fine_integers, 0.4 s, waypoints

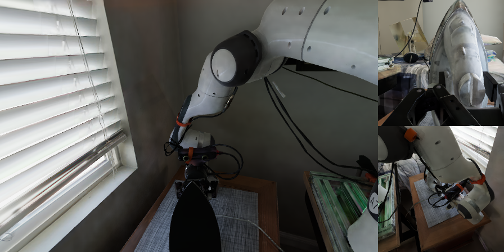R 390 -38 134, -28 94 21, 96 28 -1, 51. Camera 263 318 516, 32 -86 -39, -94 -32 -6
38997,-3761,13358,-8685,-11487,-10623,5139

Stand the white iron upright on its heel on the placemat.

39957,-6214,14967,-8700,-11493,-10732,7009
